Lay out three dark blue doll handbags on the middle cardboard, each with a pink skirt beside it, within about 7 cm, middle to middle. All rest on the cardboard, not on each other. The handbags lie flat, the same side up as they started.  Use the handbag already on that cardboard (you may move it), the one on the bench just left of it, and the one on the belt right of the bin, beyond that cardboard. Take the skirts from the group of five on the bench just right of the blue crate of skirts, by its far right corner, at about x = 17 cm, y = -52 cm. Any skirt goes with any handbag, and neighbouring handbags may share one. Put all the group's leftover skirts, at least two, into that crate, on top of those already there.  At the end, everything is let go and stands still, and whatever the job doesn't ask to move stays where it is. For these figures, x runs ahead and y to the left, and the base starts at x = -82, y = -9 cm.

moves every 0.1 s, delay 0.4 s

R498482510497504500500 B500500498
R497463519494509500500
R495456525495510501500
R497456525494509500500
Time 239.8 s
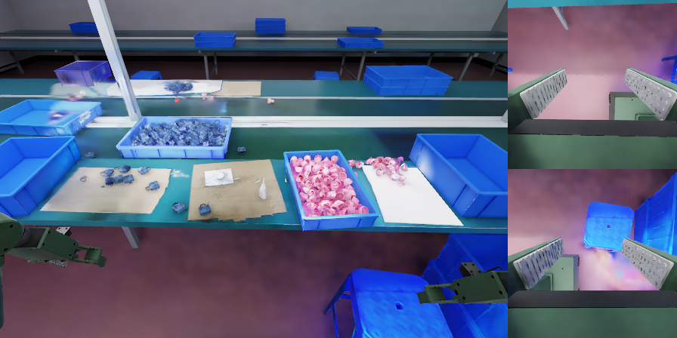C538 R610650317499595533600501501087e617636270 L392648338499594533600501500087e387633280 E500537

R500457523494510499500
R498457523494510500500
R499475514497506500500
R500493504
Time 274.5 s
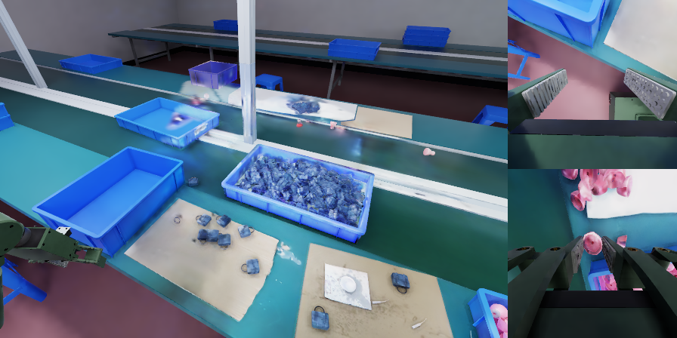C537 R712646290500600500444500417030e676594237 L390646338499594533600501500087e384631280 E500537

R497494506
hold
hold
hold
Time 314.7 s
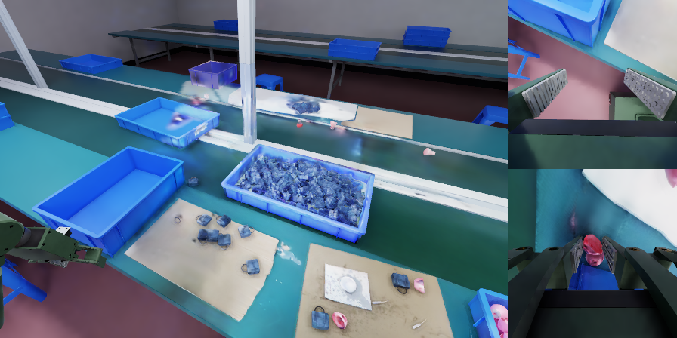C537 R703668283483599501497501400030e668610235 L390646338499594533600501500087e384631280 E500537

R500500500500500500506
hold
R504476500
R508452500
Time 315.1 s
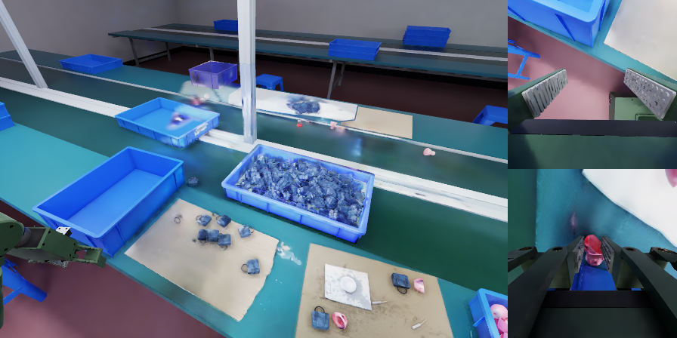C537 R703668283483599501497501400027e668610235 L390646338499594533600501500087e384631280 E500537

R510445501
R510446501
R506469501
R503492500
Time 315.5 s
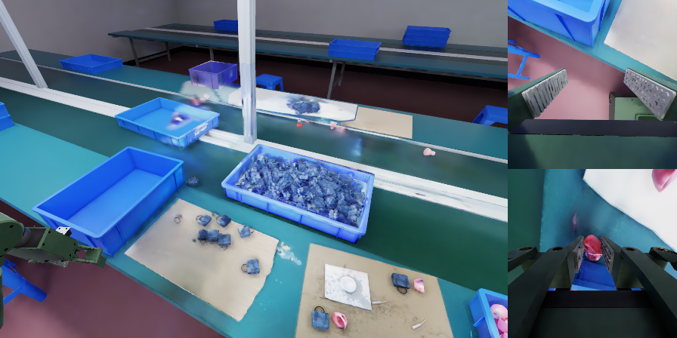C537 R704661282483598501497500400027e670607236 L390646338499594533600501500087e384631280 E500537

hold
hold
hold
R494498506500496499500e500500501
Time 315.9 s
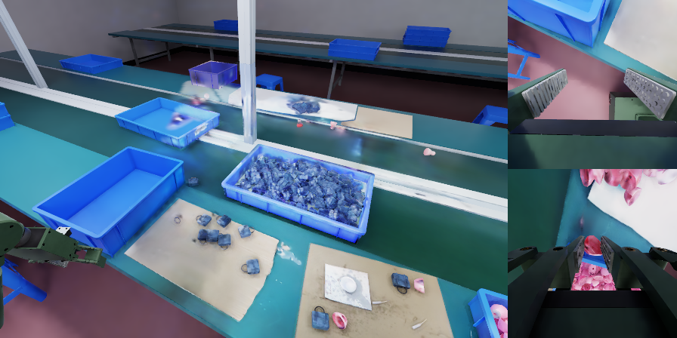C537 R707644283483599501497501400027e675597240 L390646338499594533600501500087e384631280 E500537

R477494517501485498500e500499501
R457492524501474498500e500498501
R443495521499469500500e500498501
R441499512498471501500e500498502
R461501503498481501500e500499500
R484501499499492501500e500499500
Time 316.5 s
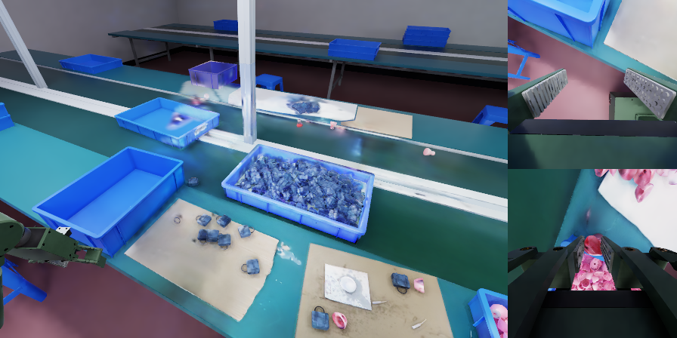C537 R700642288485599500514502401027e675597240 L390646338499594533600501500087e384631280 E500537

R498500499
hold
hold
hold
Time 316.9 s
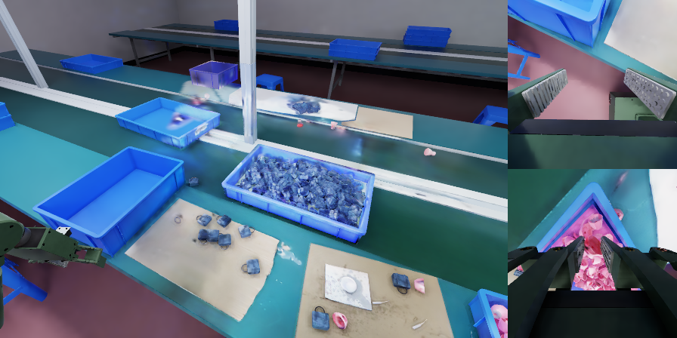C537 R680642292485599492547500412027e675596240 L390646338499594533600501500087e384631280 E500537

R500506500
R500512500
R500514500
R500514500499500500500
R500514499
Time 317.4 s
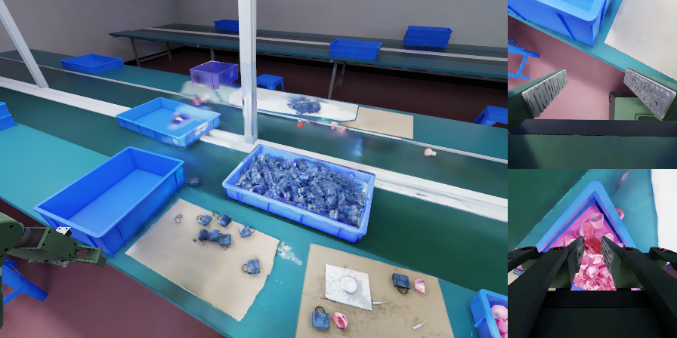C537 R680642292484598492547500412027e675597240 L390646338499594533600501500087e384631280 E500537

R500511499
R500507500
R500504500
R500502500500500500524
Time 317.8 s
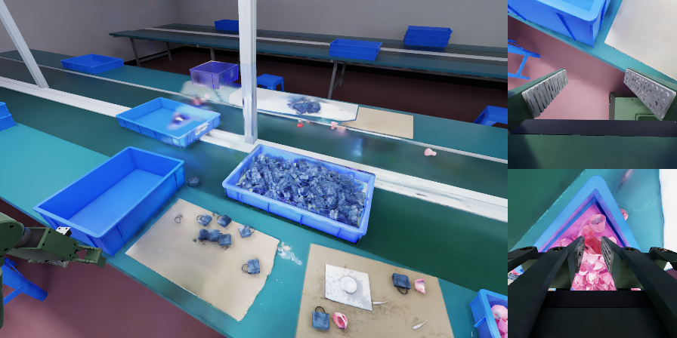C537 R680648292485598492547500412027e674599238 L390646338499594533600501500087e384631280 E500537

R500500500500500499524
R500500500500500500518
hold
hold
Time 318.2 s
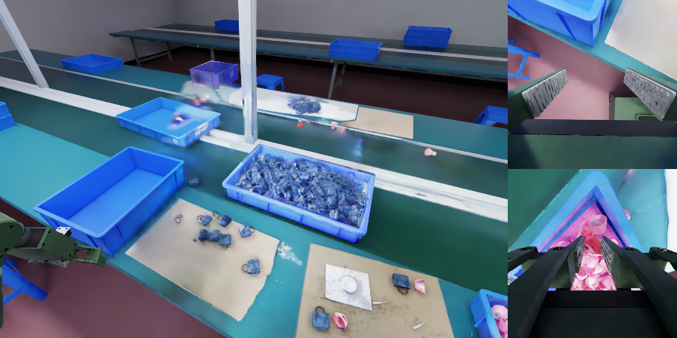C537 R680651292484598491547500412029e674600237 L390646338499594533600501500087e384631280 E500537

hold
hold
R504477502
R507453504
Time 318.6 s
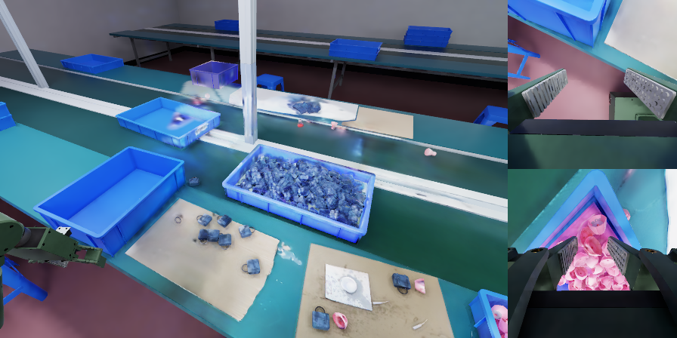C537 R680651292485598491547500412049e674600237 L390646338499594533600501500087e384631280 E500537

R505469504
R502493503
hold
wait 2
R502502498500504500500e500501497
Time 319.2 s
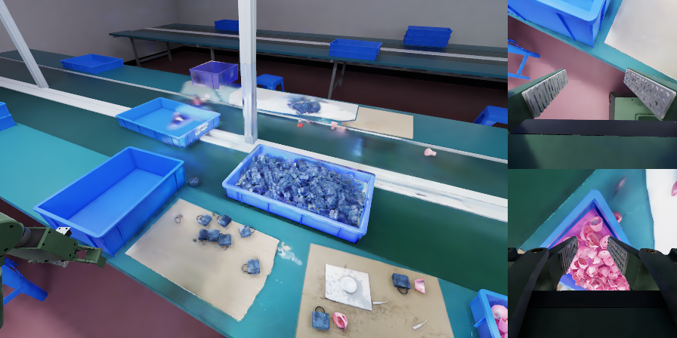C537 R682639293485598492547500412049e676595242 L390646338499594533600501500087e384631280 E500537

R507505494500513500500e501502489
R513508489500523501500e501502480
R520509483500531501500e502501472
R525507479499535500500e502498469
R528504478499535500500e501495470
R528501479499532500500e501494472
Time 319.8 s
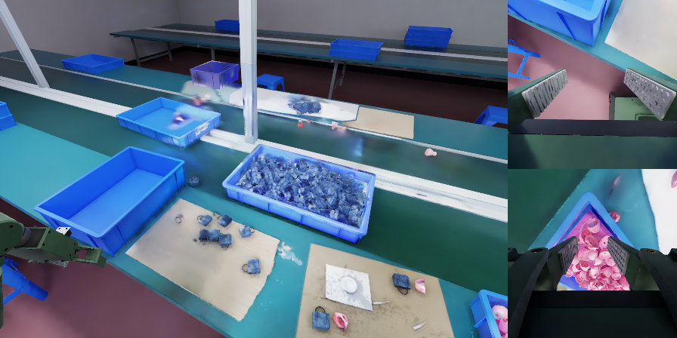C537 R683640292484598493539500408049e676595240 L390646338499594533600501500087e384631280 E500537

R524499483499527499500e501493478
R514499489500516499500e500496486
R505500495500505500500e500498495
hold
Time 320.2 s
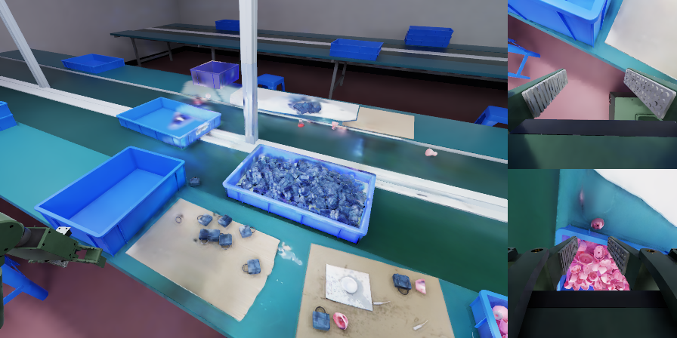C537 R695643283482598504482500402049e676595227 L390646338499594533600501500087e384631280 E500537

hold
hold
hold
R499506500
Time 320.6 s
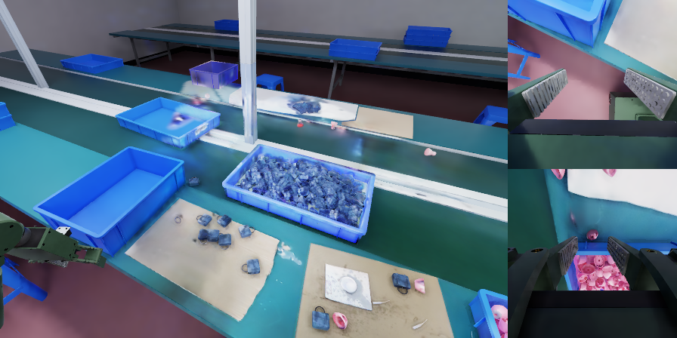C537 R700643279484598507462500407049e676593221 L390646338499594533600501500087e384631280 E500537

R498512501
R498513501500500501500
R498513500
R498509500
R498509500501500501500
R498512501
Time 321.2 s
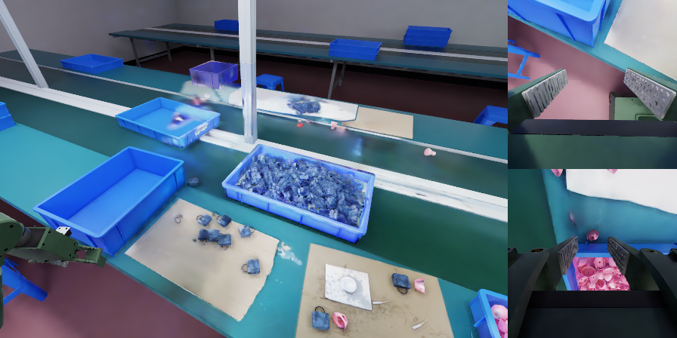C537 R700646280484598507463500407049e676595221 L390646338499594533600501500087e384631280 E500537

R497514501500500501500
R497514500
R499509500500500501500
R498509500
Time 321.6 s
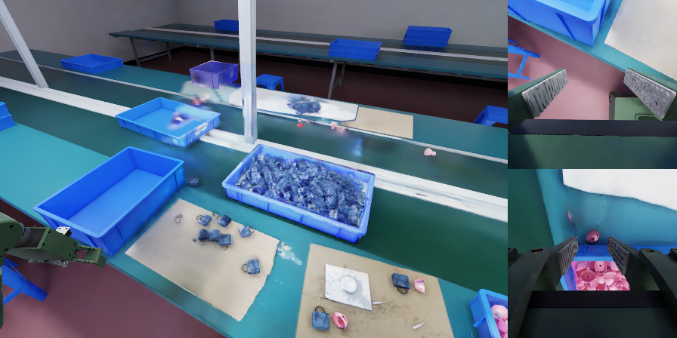C537 R699651280482598508463501407049e674598221 L390646338499594533600501500087e384631280 E500537

R497512501
R497513501
R497513501
R497513500
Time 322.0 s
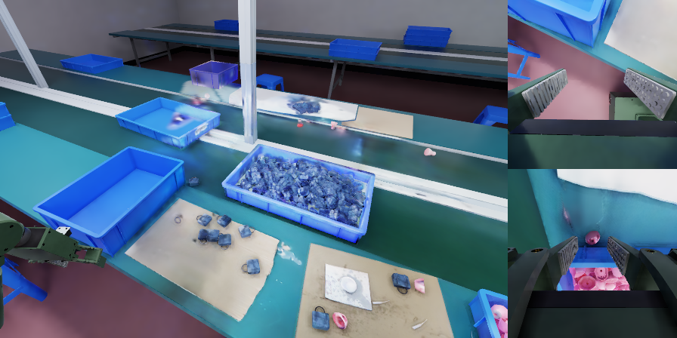C537 R698656280481598508462500407049e673601220 L390646338499594533600501500087e384631280 E500537

R497514500
R497514501
R498512501
R498508500
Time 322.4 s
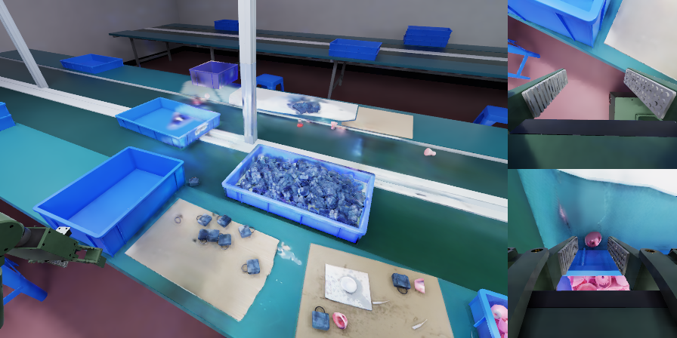C537 R697662281481598508462500407049e671604220 L390646338499594533600501500087e384631280 E500537

R499505500
R500502500500500500495
R500500500500500500495
R500500500500500500493
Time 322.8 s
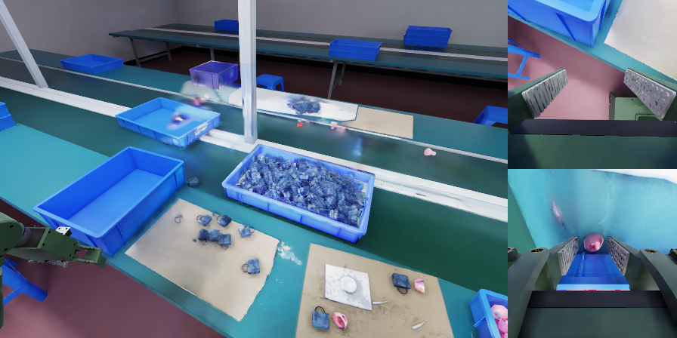C537 R696667281481598508463500407049e669606219 L390646338499594533600501500087e384631280 E500537

R500500500500500500493
R500500500500500500493
R500500500500500500493
R500500500500500500493
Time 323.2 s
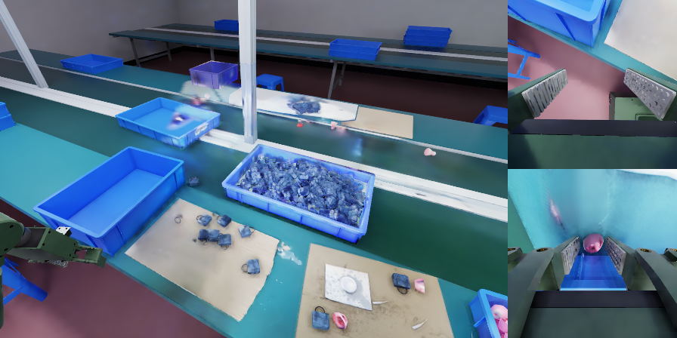C537 R696668281481598508463500407044e669606219 L390646338499594533600501500087e384631280 E500537

R500500500500500500493
R500500500500500500493
R500500500500500500493
R500500500500500500495
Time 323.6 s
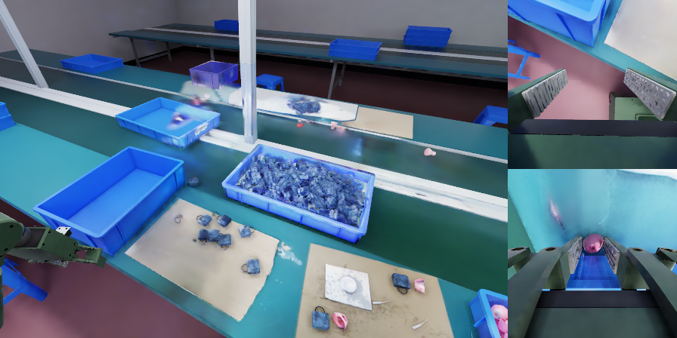C537 R696668281481598508462500407034e669606219 L390646338499594533600501500087e384631280 E500537

R500500500500500500495
R503482498500500500506
R507464497
R509459498
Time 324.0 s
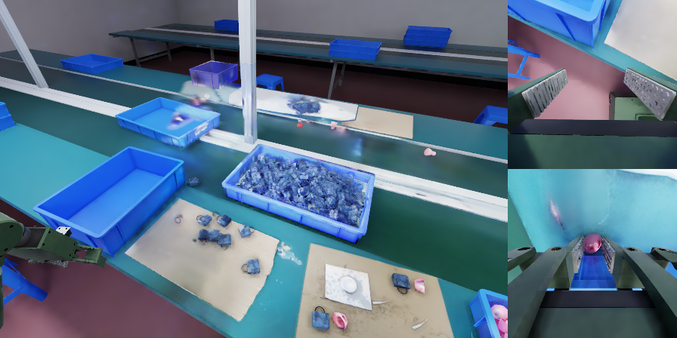C537 R696668281481598508463500407029e669606219 L390646338499594533600501500087e384631280 E500537

R509459498
R509459498
R509459498
R490458505500493500500
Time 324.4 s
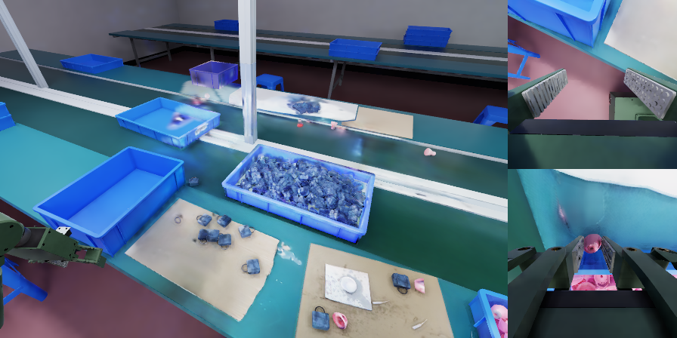C537 R698658280481598508463500407029e672602220 L390646338499594533600501500087e384631280 E500537

R471460512500486500500
R467460514500485499500
R467460514500486499500
R482477508500492500500
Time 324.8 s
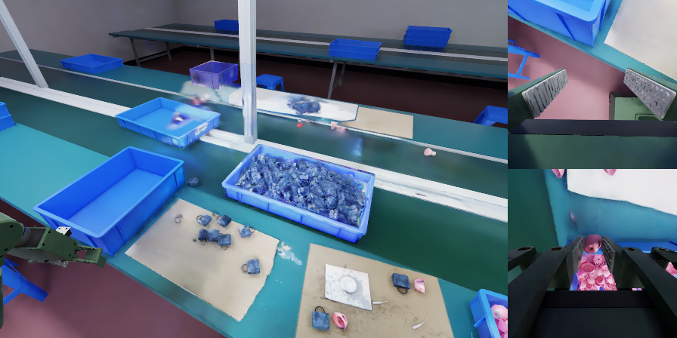C537 R699640279480598507465500406029e677590222 L390646338499594533600501500087e384631280 E500537

R499494502
hold
hold
hold
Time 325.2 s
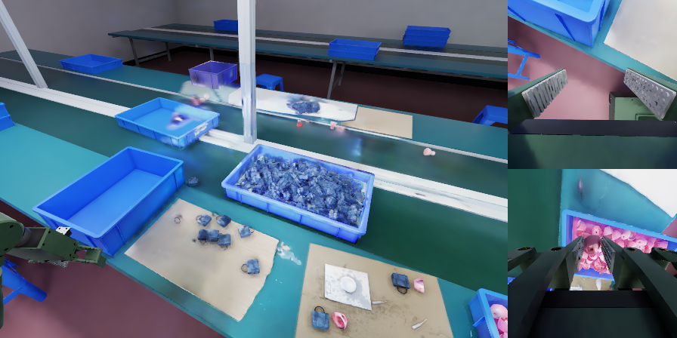C537 R686625285479598503485500401029e680578224 L390646338499594533600501500087e384631280 E500537

R483520513500492500500e498514509
R445556536500476500500e494537527
R432560538500473501500e491540531
R465526516500487501500e495518515
R492505503
hold
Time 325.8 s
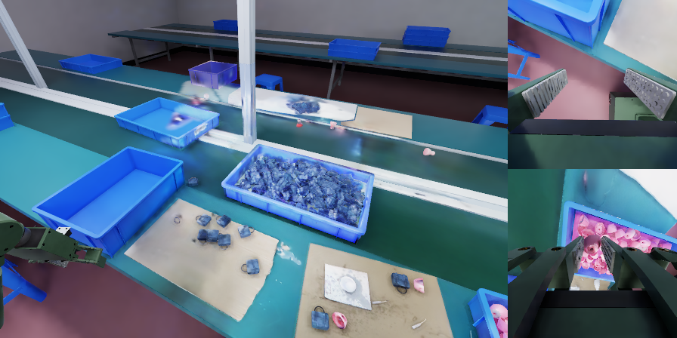C537 R679631290480598501497500400029e680580227 L390646338499594533600501500087e384631280 E500537

hold
hold
R500506499
R500512499
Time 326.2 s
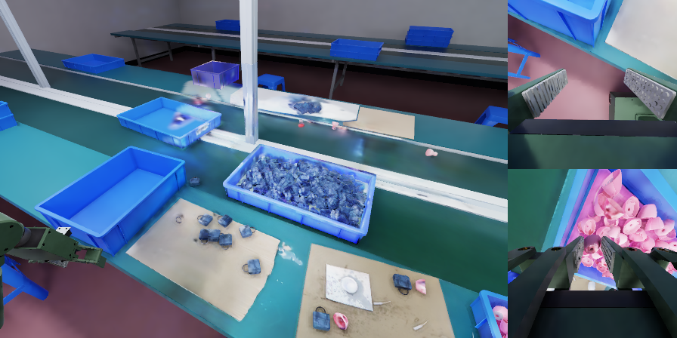C537 R666642297479598497514500401029e678588233 L390646338499594533600501500087e384631280 E500537

R500513499
R500513499
R500514499
R499512499500501500500
R499507499
R500504499
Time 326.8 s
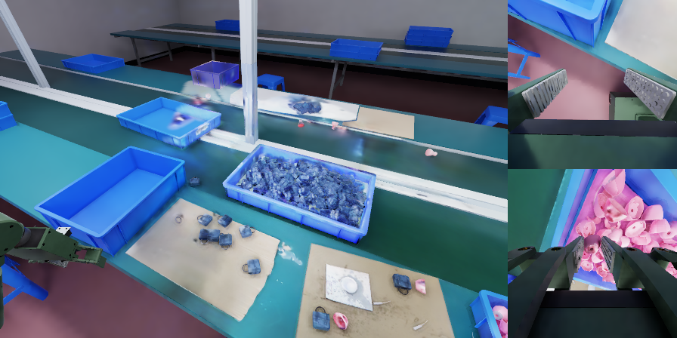C537 R666647297479598497514500401029e678589232 L390646338499594533600501500087e384631280 E500537

R500502500500500500524
R500500500500500500524
R500500500500500500518
hold
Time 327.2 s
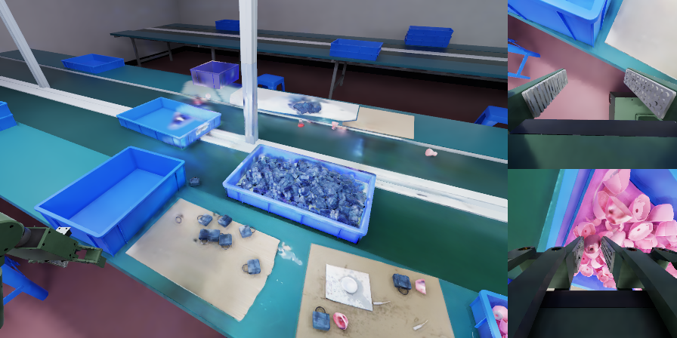C537 R666651297479598497514500401029e678590230 L390646338499594533600501500087e384631280 E500537

hold
hold
hold
R505476501
